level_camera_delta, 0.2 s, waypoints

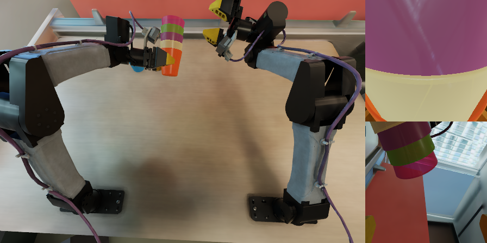R 83 301 495, -97 -14 20, 7 -95 -32, 93. L -49 382 402, 98 22 2, 19 -78 -59, 66. Camera 559, -1 91 41, 100 1 0

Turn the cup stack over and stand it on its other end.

R482507482525490497500 L500484496504502497494
